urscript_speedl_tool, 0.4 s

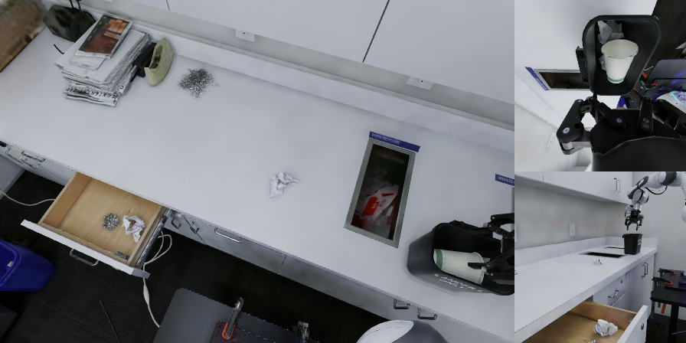R 483 662 125, -39 91 16, -36 1 -93, 77. Camera 867, 0 90 43, 100 1 0

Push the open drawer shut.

speedl(in_tool([-0.002, -0.001, -0.002, 0.00, 0.00, 0.00]), a=5)
rq_move(32)
